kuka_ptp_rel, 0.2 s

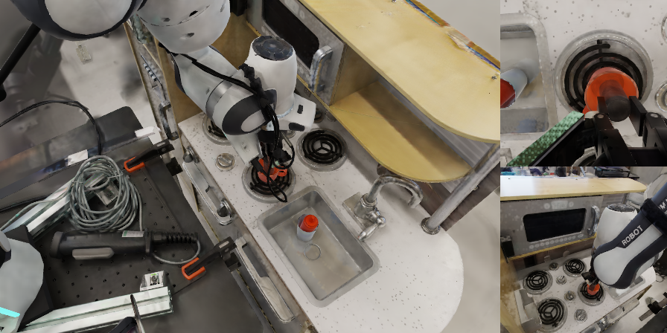R joints 5 47 0 -117 -5 165 9, 560 54 82, 0 0 -100, -1 100 0, 27. Camera 266 -373 883, 26 46 -85, 87 -50 0

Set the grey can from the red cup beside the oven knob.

PTP_REL {A1 -0.20, A2 -3.67, A3 0.19, A4 -1.83, A5 0.08, A6 -1.84, A7 -0.18}
GRIP(0.2)
